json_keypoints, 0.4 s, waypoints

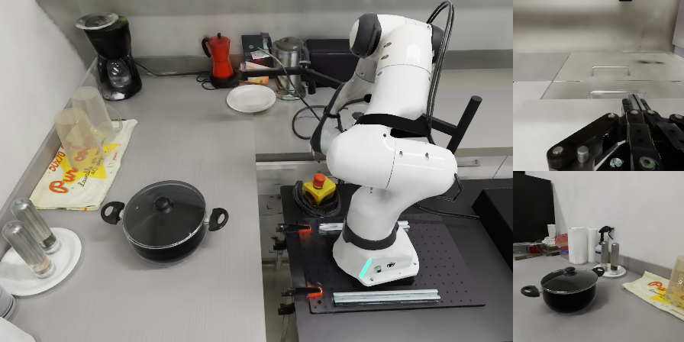R -80 -443 -85, 3 -9 -100, 100 -1 3, 0. Camera 299 528 929, -3 -72 -70, -100 4 0
{"arm": {"points": [-83.7, -432.9, 34.7, -90.5, -443.0, -85.1, -70.2, -443.2, -84.5]}}

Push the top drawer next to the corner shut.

{"arm": {"points": [-83.4, -455.9, 23.6, -89.5, -472.1, -95.6, -69.5, -472.0, -94.9]}}
